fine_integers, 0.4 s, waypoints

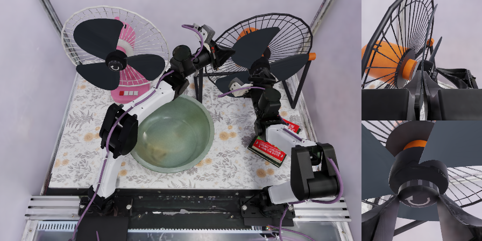R 452 -288 256, 100 9 -1, 3 -23 97, 52. L 461 -156 373, 42 -87 25, -90 -39 16, 3. Camera -171 11 966, 51 1 -86, 1 -100 -1
45169,-28820,25633,13536,11670,14361,5240,46063,-15598,37325,13282,-6825,15515,258

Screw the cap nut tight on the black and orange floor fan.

45301,-28687,25339,20634,4598,20733,1158,45900,-15969,36074,13558,-7072,15045,0
